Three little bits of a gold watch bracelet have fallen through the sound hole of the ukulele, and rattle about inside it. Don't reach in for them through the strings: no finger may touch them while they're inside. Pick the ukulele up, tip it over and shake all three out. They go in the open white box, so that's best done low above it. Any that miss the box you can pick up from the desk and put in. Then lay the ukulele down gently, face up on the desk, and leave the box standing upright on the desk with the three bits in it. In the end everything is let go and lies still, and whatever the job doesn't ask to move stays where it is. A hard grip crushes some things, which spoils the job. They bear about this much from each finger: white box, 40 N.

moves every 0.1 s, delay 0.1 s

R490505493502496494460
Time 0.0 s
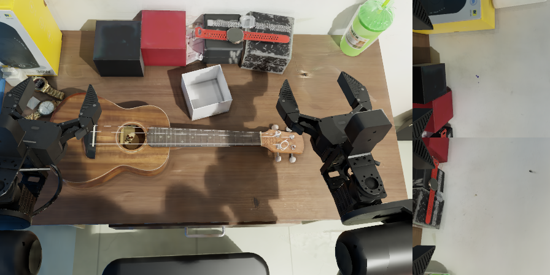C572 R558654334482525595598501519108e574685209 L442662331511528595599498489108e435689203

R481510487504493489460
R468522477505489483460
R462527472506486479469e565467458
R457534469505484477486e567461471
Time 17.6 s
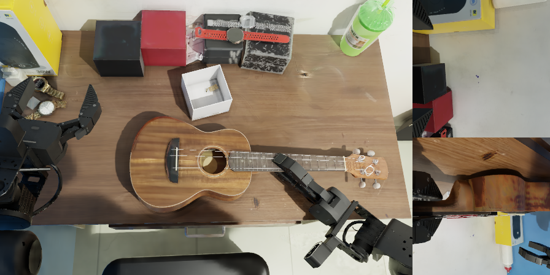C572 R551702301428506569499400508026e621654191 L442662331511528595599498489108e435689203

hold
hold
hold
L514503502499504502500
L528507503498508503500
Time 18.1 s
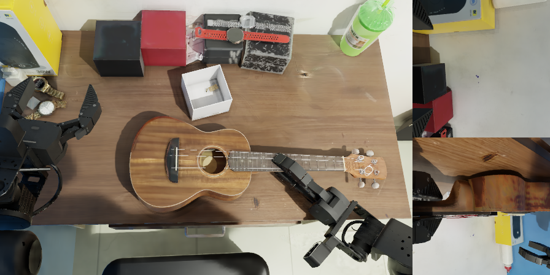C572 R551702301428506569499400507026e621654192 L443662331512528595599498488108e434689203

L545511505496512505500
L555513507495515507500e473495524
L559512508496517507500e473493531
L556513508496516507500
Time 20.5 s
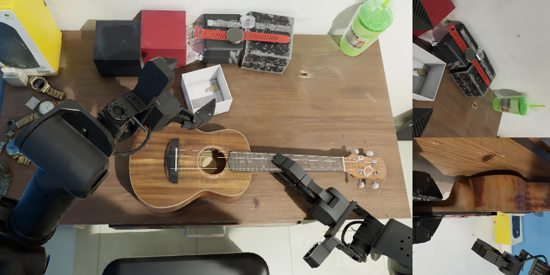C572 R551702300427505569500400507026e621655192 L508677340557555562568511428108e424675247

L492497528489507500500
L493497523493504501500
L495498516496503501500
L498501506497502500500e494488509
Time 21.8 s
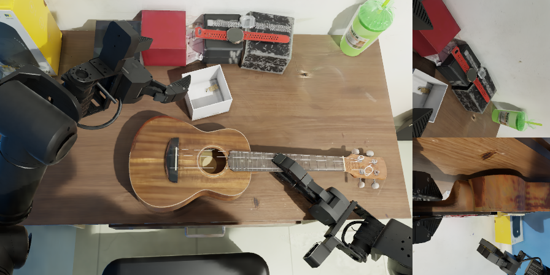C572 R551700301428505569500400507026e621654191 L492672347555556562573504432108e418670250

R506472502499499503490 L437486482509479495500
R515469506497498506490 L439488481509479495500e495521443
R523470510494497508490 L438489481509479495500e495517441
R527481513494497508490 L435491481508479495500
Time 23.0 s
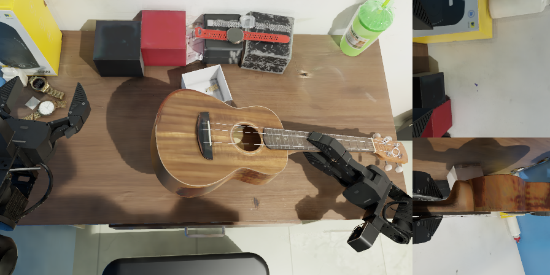C572 R565684308424498565519404520026e630644203 L437661332508527596600501491108e419685199

L498501499
hold
hold
hold
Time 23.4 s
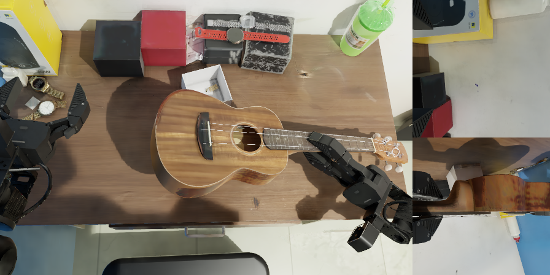C572 R565684308424498565519404520026e630644203 L436661331508527596600501492108e419684199

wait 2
R493489498502500504490
R485479497505500508490
R474468494508500514490
R469464493510501516490
R465463491510502517490
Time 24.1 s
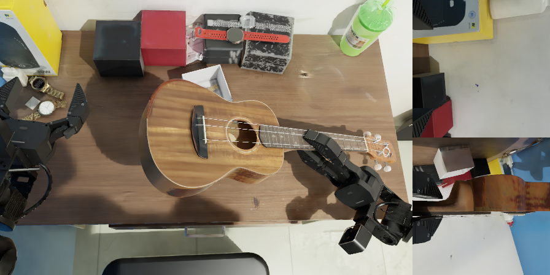C572 R560677307425486564529405514026e628648201 L436661331508527596600501492108e419684199

R464465492510502517490
R465470491509502516490
R468474492508503515490
R471474494504501509490
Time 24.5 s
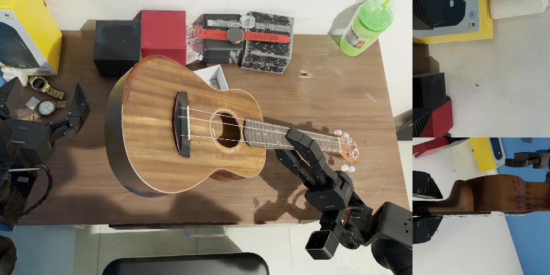C572 R545662303434458563553415499026e618660196 L436661331508527596600501492108e419684199

R473473495
R495492498
R514515500
R504507502
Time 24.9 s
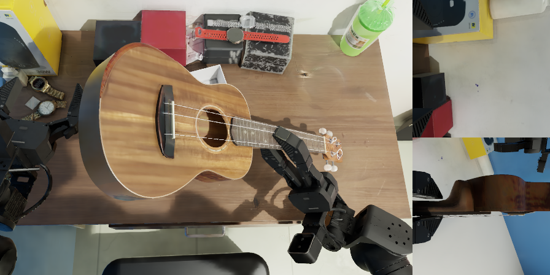C572 R539656301437453561558419497026e613664194 L436661331508527596600501492108e419684199

R485485499
R495492497
R514515500
R513518504
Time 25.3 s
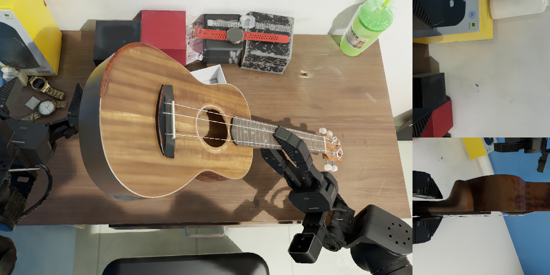C572 R538655301437452561558419497026e613664194 L436661331508527596600501492108e419684199

R503506502
R499499499
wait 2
R498501503496498499490
R498503508491496498490
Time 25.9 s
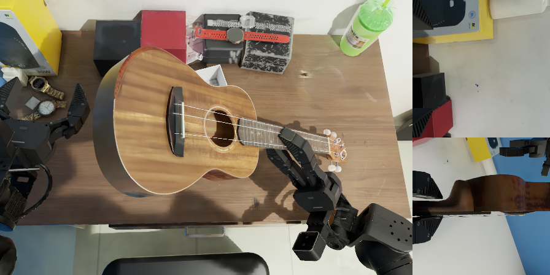C572 R541660303436454562557418498026e615663196 L436661331508527596600501492108e419684199

R498505514484493496490
R497508518480491495490
R498508518479491495490
R498508519478492494490
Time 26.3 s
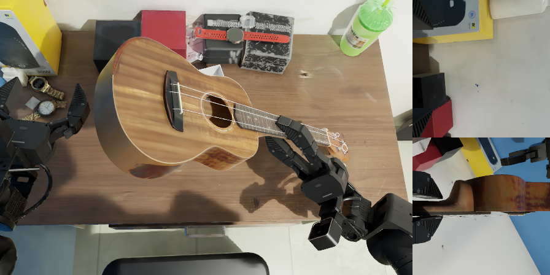C572 R541662309428473565552418524026e622655201 L436661331508527596600501492108e419684199

R499508519477493494490
R498509517477494495490
R498510515478495495490
R499510515477495495490
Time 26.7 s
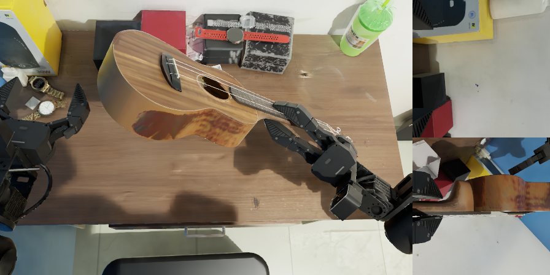C572 R541667318422501563543429555026e631642210 L436661331508527596600501492108e419684199

R499509514477496496490
R499509514478497496490
R497511511478497496490
R497511510478498497490
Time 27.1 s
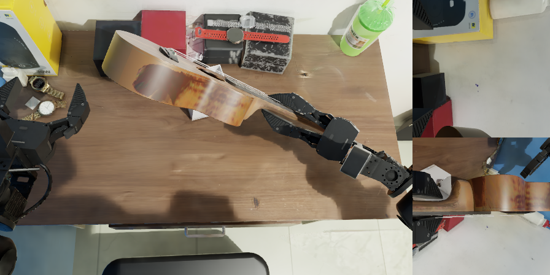C572 R541673323420527554537451579026e635632218 L436661331508527596600501492108e419684199

R496512507478499498490
R495512506478499499490
R493512502480499500490
R493509502484499501490
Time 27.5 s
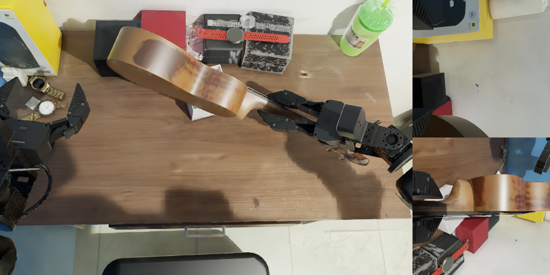C572 R540681325421546540535480592026e634633223 L436661331508527596600501492108e419684199

R496505501484499503490
R497500501483500506490
R498496502484500507490
R498495501484500507490
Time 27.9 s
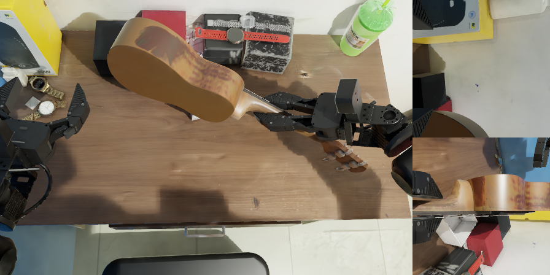C572 R539684324418551527535506594026e630639228 L436661331508527596600501492108e419684199

R498495501483500507490
R498496502483500508490
R497497502483500508490
R497498501483500508490
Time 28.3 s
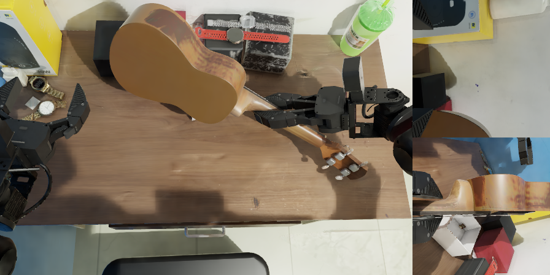C572 R538684324414548516533530589026e627642233 L436661331508527596600501492108e419684199

R497498501483500509490
R497500501483500509490
R497502501483500509490
R497502501483500510490
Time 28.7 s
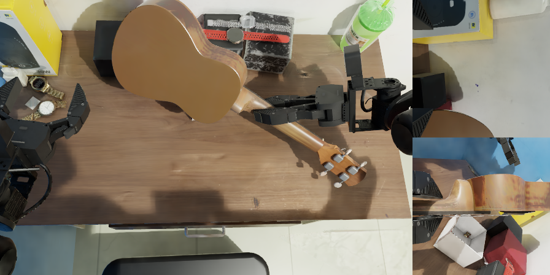C572 R538686323409540504528558577026e622646241 L436661331508527596600501492108e419684199

R497502501483500510490
R498503501483500510490
R497504500483500510490
R497505500483500510490
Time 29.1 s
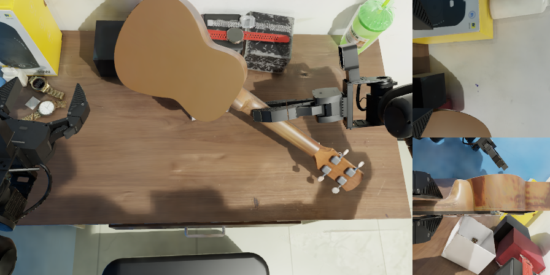C572 R537688323404528496520578560026e616649248 L436661331508527596600501492108e419684199

R497503499483500511490
R497502499483501511490
R497501499483501511490
R496500498483501511490
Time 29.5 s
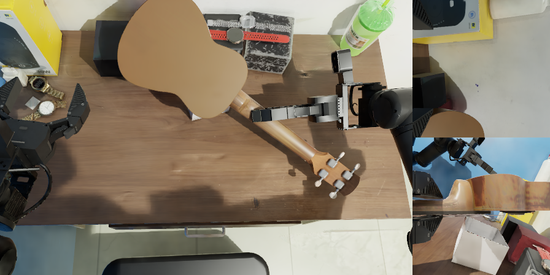C572 R536690322401513491509592539026e610651254 L436661331508527596600501492108e419684199

R496496498484501511490
R496492497484501511490
R496489497483501512490
R497488496483501513490
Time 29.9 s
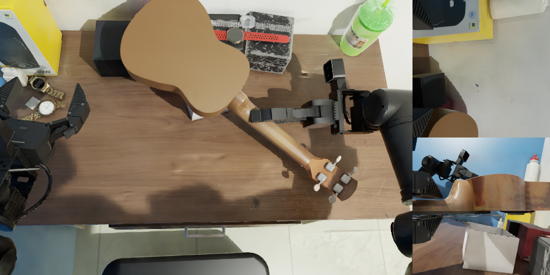C572 R535690321400497492496599516026e604653258 L436661331508527596600501492108e419684199

R502477494492501510490
R507466492501500507490
R504488499501500503490
R496520506497500498490e490496512
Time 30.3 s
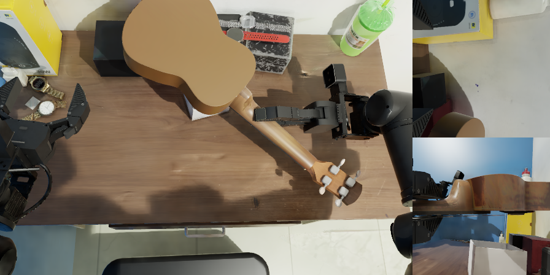C572 R536682319401486493485599507026e604653258 L436661331508527596600501492108e419684199

R499509499497499504490e495497507
R510481491500499512490
R506490498498500506490
R495513505494500495490
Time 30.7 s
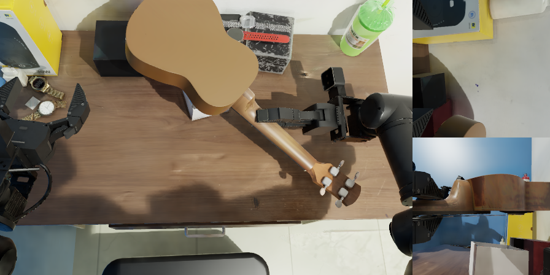C572 R537684318402480493480598505026e604652259 L436661331508527596600501492108e419684199

R494493503501501491490
R501464499511502491490
R504482502505501500490
R497521505495499507490e479501517
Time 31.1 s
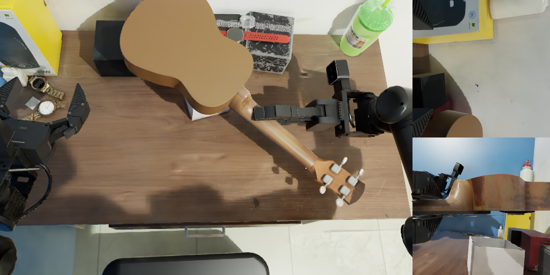C572 R536681320400493494492599510026e607651257 L436661331508527596600501492108e419684199

R491528501493499505490e478503517
R496508500
R501494503
R501495501
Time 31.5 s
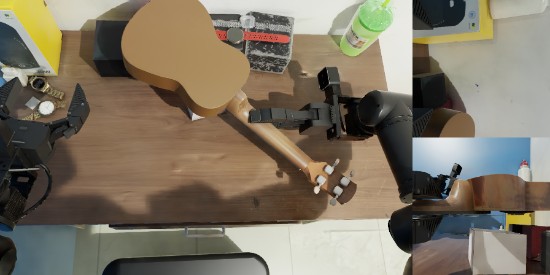C572 R534688320401489493488599504026e603651260 L436661331508527596600501492108e419684199

R501496501
R501496501
R500497500
hold
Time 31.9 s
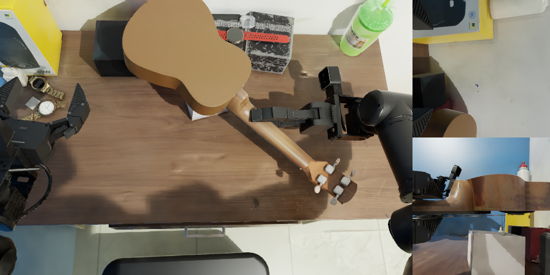C572 R535688320401488494487599504026e603651261 L436661331508527596600501492108e419684199

hold
hold
hold
R502496501507499496490
R502493502513498493490
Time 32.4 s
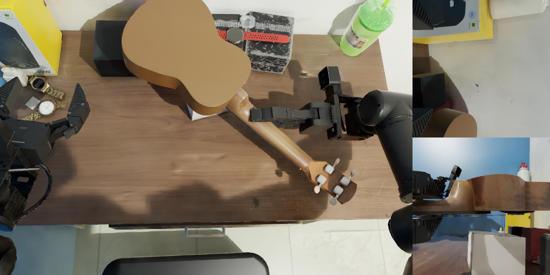C572 R534687320401489493488599506026e604651260 L436661331508527596600501492108e419684199

R505490504520498489490
R506491503524498486490
R508490503526498486490
R508491502526497487490
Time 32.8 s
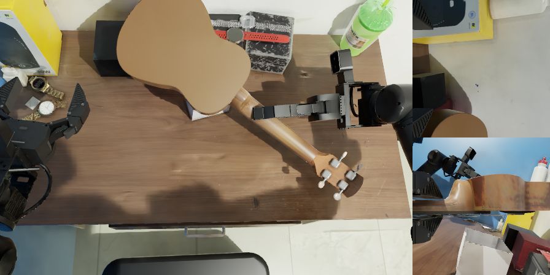C572 R537684322401508490505594534026e611647255 L436661331508527596600501492108e419684199

R508494501526497487490
R509495502527498488490
R509496502527499488490
R509498501527499488490
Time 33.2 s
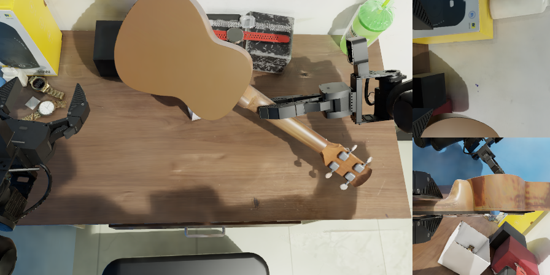C572 R539682323404527493517576563026e619643249 L436661331508527596600501492108e419684199

R509498500527498489490
R509499500527498490490
R508500499528499490490
R508500498528499491490
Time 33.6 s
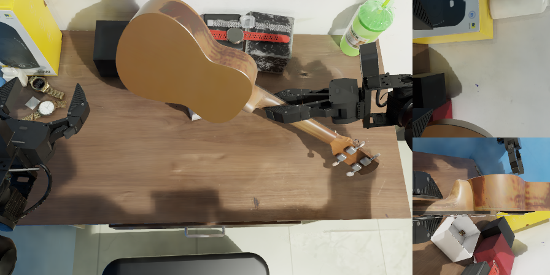C572 R544681324410544508525536590026e628637237 L436661331508527596600501492108e419684199

R507501496527498492490e513485475
R506503497527499492490e511484478
R504503496527499492490
R504503494527499492490
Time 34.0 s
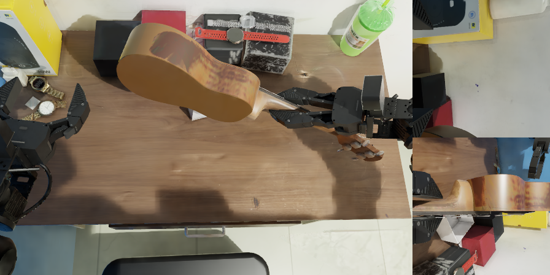C572 R546680324415547523526499597026e633631229 L436661331508527596600501492108e419684199

R503503493528499494490
R502504492528498494490
R500506489526498494490
R500506490527499495490
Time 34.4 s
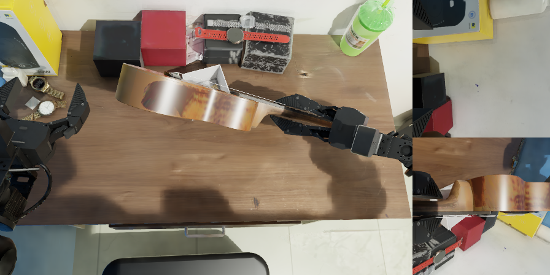C572 R547680322420541543521452585026e636622224 L436661331508527596600501492108e419684199

R499505488527498495490
R499507487527498495490
R497507486528498495490
R496509485527498496490
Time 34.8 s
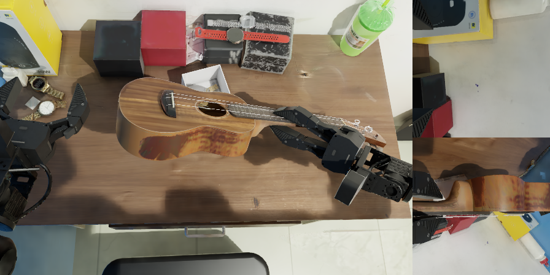C572 R547682318421528555513420558026e636622223 L436661331508527596600501492108e419684199

R496511483527498495490
R497513482527498495490
R498514481525498495490
R499516482522499495490
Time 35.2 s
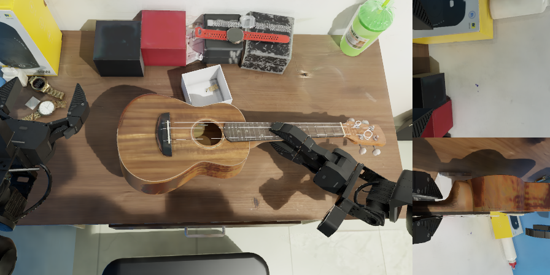C572 R546687312421511560503402522026e635629220 L436661331508527596600501492108e419684199

R500522490512500498490e492530486
R499528495503500501490e489536488
R501522500
R500515501
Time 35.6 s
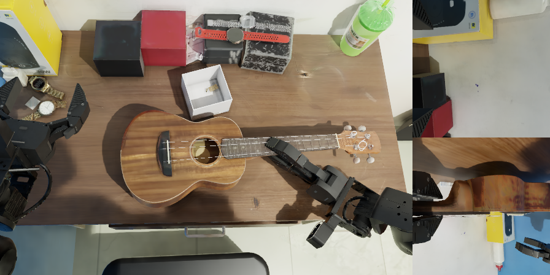C572 R546698308421506561498400508026e632639216 L436661331508527596600501492108e419684199

R499508500
R498506500
hold
R499499499
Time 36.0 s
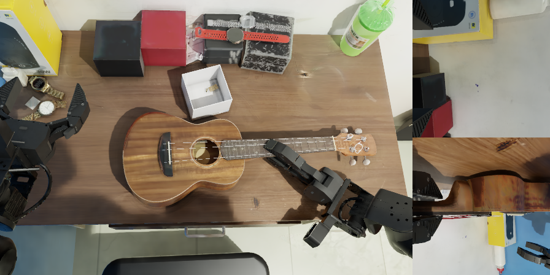C572 R546702309421506561499400507026e630644216 L436661331508527596600501492108e419684199

R499498498
R499498498
R499498498
R499498498
R499498499
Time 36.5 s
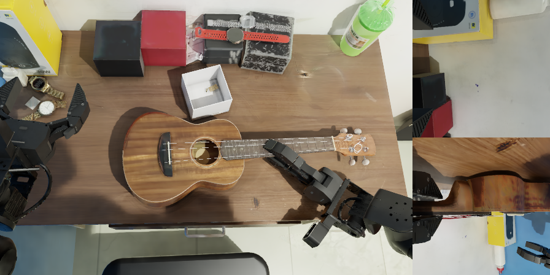C572 R546702309421505561499400507026e630644216 L436661331508527596600501492108e419684199

hold
hold
L513503507498503501500
L526506514496507502500
L543507521495512503500
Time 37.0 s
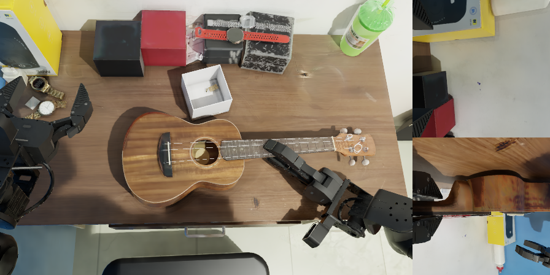C572 R546702309421505561499400507026e630644216 L439663333510530595599502489108e419684203

L552509524493515504500
L557510524492517505500
L557508524492518505500
L558509521491519505500
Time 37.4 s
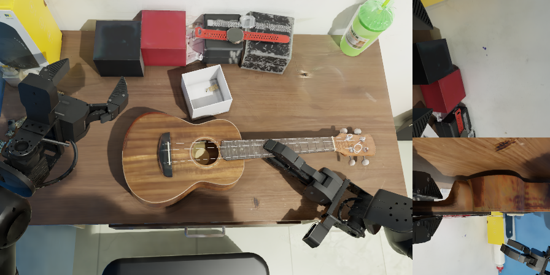C572 R546702309421505561499400507026e630644216 L460668341528541587594505468108e415681223

L558510520491520506500
L557510518490521507500e490463561
L556511516489522507500e493456561
L552510515489522508500
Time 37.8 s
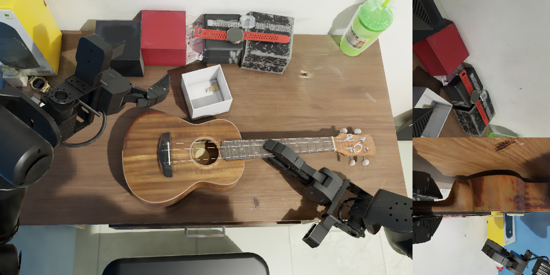C572 R546702309421505561499400507026e630644216 L484673348548556568580505440108e414670246

L551510512490522508500
L541508510492518507500
L533508508493515506500
L522505506495510504500
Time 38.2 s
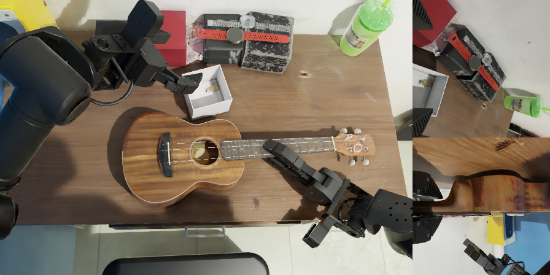C572 R546702309421505561499400507026e630644216 L504677351559568543558501419108e416654265

L513503505497506503500
L505502503498502502500
L501500502
Le497495501
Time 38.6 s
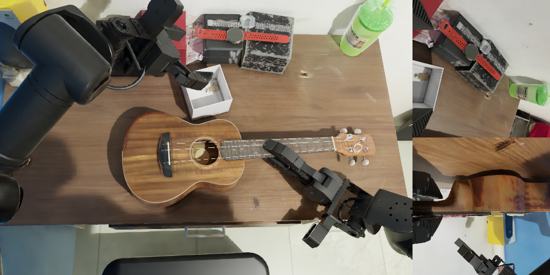C572 R546702309421505561499400507026e630644216 L509678352560572535552499415108e420647271

Le497495501
L498500502
hold
hold
